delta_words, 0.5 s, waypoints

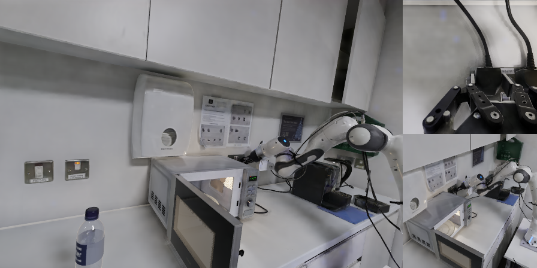R 299 290 1250, -44 57 69, -85 0 -53, 47. Camera 484, 1 10 99, 99 -10 0

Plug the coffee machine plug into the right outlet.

R left 7 up 1 away 12 tipaway 0 close 40
